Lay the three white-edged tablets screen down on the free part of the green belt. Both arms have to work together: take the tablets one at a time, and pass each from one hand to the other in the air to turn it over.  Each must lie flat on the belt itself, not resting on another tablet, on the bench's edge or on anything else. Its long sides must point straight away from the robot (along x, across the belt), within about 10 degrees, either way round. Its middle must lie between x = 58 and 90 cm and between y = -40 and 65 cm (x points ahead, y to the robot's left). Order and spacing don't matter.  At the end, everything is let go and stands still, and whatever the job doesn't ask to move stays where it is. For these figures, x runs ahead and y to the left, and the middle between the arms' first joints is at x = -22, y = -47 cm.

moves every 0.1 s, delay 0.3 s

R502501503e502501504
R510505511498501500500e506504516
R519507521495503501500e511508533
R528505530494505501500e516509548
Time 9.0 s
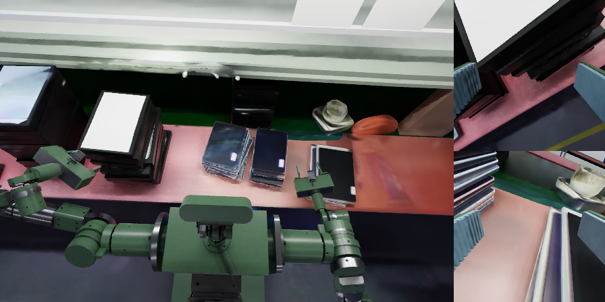C563 R603770370504537593595471508086e625783235 L383705345502583555578533447086e312687300

R537501537493506501500e521506558
R544493542493507502500e524502568
R550485542492509504500e526495572
R553474540492510505500e527487576
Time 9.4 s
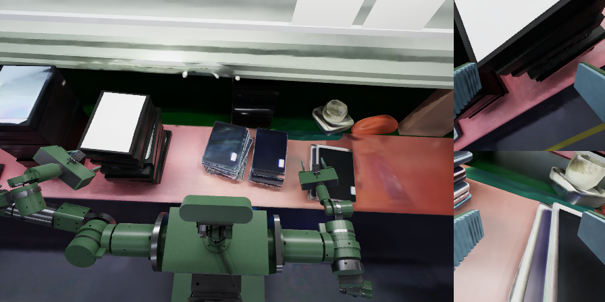C563 R615772381509545589596473504086e631784251 L383705345502583555578533447086e312687300

R554465536493511505500e527479574
R553457530494511507500e526472569
R549452520494510508500e525467562
R543452511495509508500e522465552
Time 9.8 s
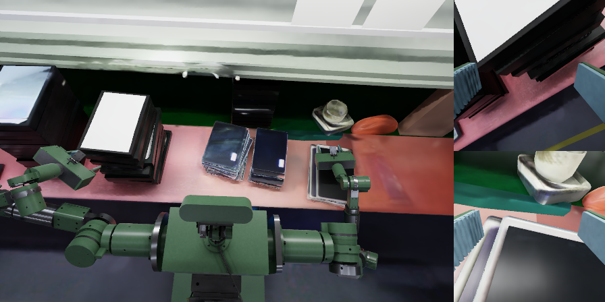C563 R638764396518557580598480492086e644779279 L383705345502583555578533447086e312687300

R536453505497508508500e519466543
R528459501497506507500e516469533
R519470498498504506500e512476523
R511480499500502504500e506486513
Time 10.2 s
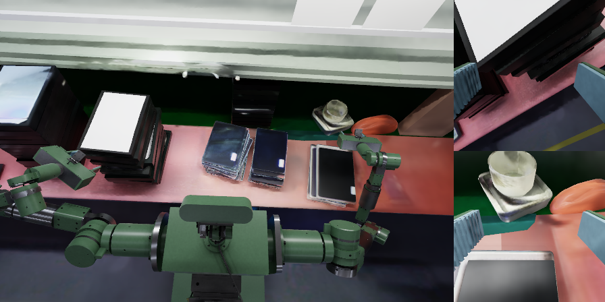C563 R655747400521564573598490480086e653768300 L383705345502583555578533447086e312687300

R504493500e502494505
hold
hold
hold
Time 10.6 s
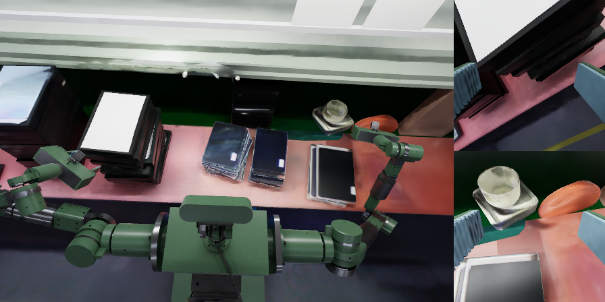C563 R663736400521567571597497475086e657760309 L383705345502583555578533447086e312687300

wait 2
R487520503492499503500e492502510
R457561506475496507500e473505530
R433580503464493509500e458506543
R442558497471494505500e464503535
R473521499488497502500e483501516
R495503500
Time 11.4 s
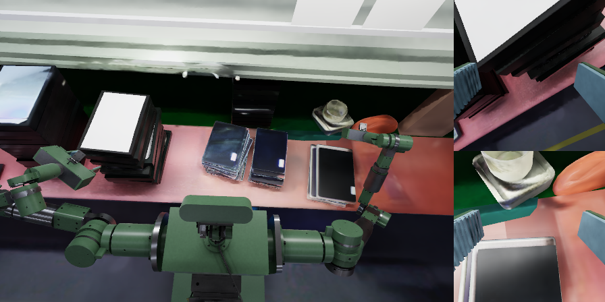C563 R647758401510588546598500480086e651760317 L383705345502583555578533447086e312687300

hold
hold
hold
R501504504e499500501
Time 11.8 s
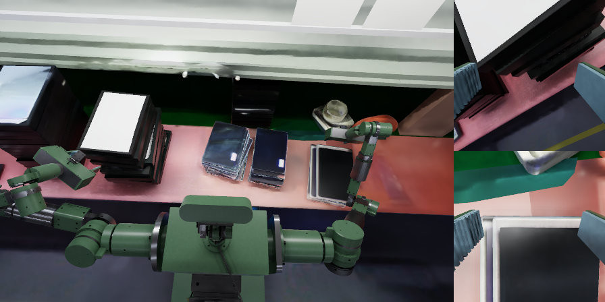C563 R640763401506593537599500483086e644761324 L383705345502583555578533447086e312687300

R502517512496500501500e497500503
R504532520492500502500e494499507
R506542523490500502500e492499509
R507545521490500501500e492498509
R506541515491500500500e493498507
R504527508494500500500e495499505
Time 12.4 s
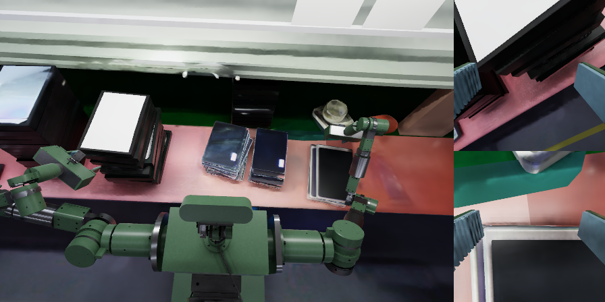C563 R642773407505596529598501483086e643761326 L383705345502583555578533447086e312687300

R501509503e498499502
hold
hold
hold
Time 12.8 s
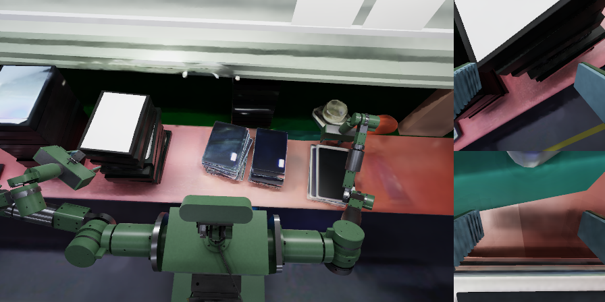C563 R645787412504598519598499483086e641760329 L383705345502583555578533447086e312687300

hold
R500502500
R500504500
R500505499
R500505499
R500503500
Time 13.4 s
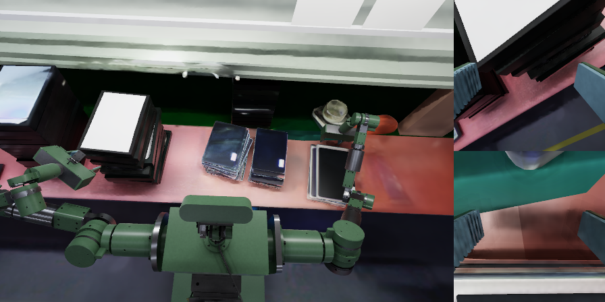C563 R645787413504598519598499483086e641760328 L383705345502583555578533447086e312687300

R500503500
R500504500
R500505500
R500505500
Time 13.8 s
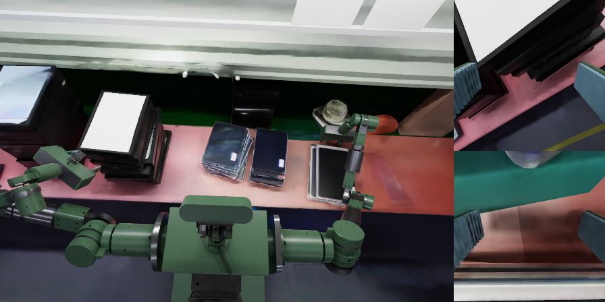C563 R645789413504598519598499483086e640761328 L383705345502583555578533447086e312687300

R499503500
R499503500
R500505500
R500505500
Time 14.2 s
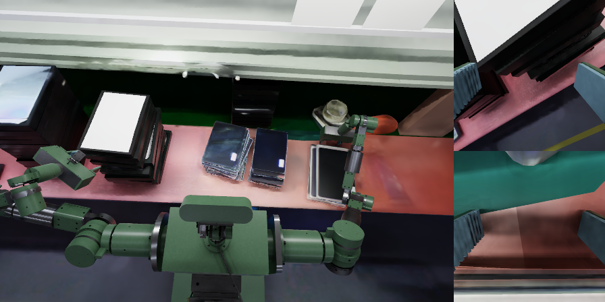C563 R645790413504598519598499483086e640761327 L383705345502583555578533447086e312687300

R500505499
R500500500
R500500500
R500501499
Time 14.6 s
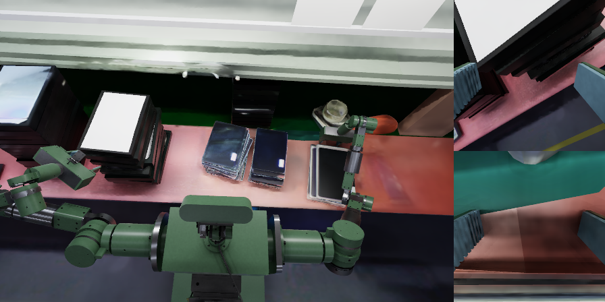C563 R645791413504598520599500483086e640762327 L383705345502583555578533447086e312687300

hold
R500499499
R501498499
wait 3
R499498498
R499497497
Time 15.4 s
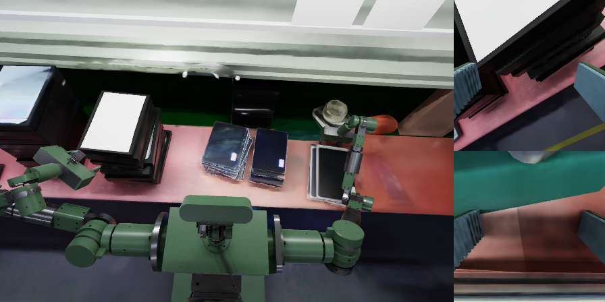C563 R645791413504598520599500483086e640762327 L383705345502583555578533447086e312687300

R499498492
R499500488
R498501486
R498500490
R498500490
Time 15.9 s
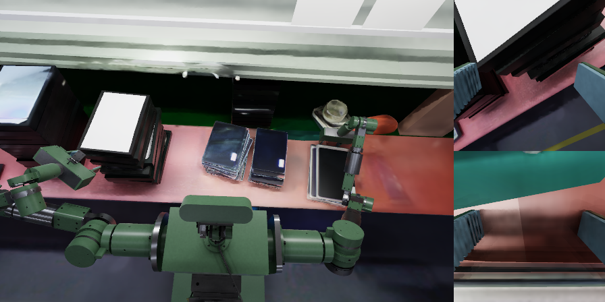C563 R644791410504598519599499483086e641763326 L383705345502583555578533447086e312687300

R498500487500499500500
R498501486
R498501490
R498501490499498500500e509500492
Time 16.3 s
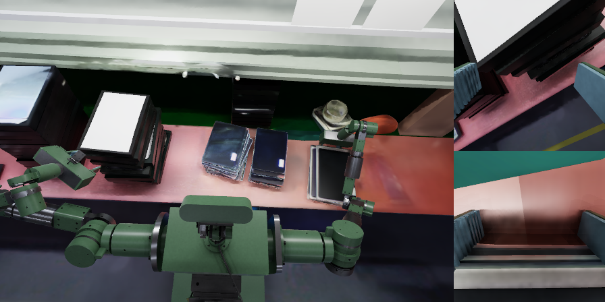C563 R643790405504598520599500483086e642765322 L383705345502583555578533447086e312687300

R497500487e511500490
R497500485
R499501490
R498501490500498500500
